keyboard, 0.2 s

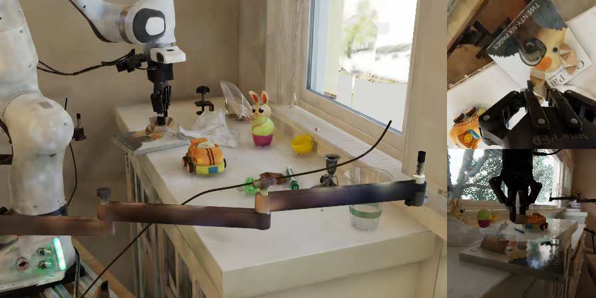R -170 441 1489, 0 100 -2, 15 2 99, 23. Camera 515, 0 33 94, 100 0 0

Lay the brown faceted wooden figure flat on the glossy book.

> d1 r1 x22
